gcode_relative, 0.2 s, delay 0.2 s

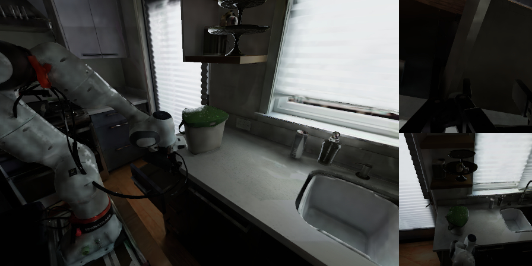R 342 -1 -4, 13 17 -98, -36 93 12, 49. Camera 5 -587 541, 61 66 -44, 73 -68 -1

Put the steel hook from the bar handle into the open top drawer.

G91 G1 X-4.6 Y-39.7 Z0.1 A-1.4 B-2.9 C-3.5 S48.4
